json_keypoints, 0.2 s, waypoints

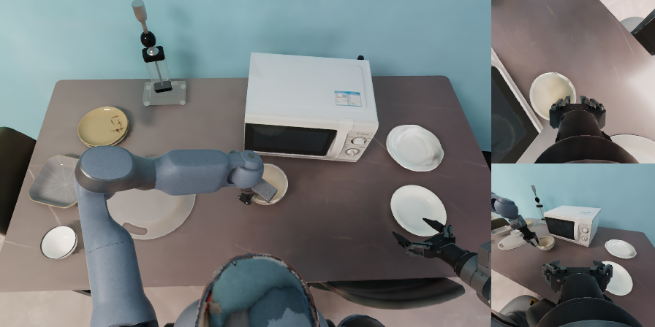R 294 -454 254, 73 31 -60, 37 -93 -4, 103. L 460 -38 62, 13 -11 -99, -75 64 -17, 31. Camera 15 19 1121, 48 -3 -87, -2 -100 2
{"right": {"points": [206.3, -491.5, 326.5, 271.7, -396.6, 256.4, 317.0, -511.0, 251.9]}, "left": {"points": [444.1, -25.5, 179.9, 440.5, -22.0, 57.3, 479.0, -54.4, 65.9]}}

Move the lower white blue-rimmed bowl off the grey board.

{"left": {"points": [441.2, -23.2, 207.4, 438.0, -20.2, 84.9, 476.1, -52.2, 93.5]}}
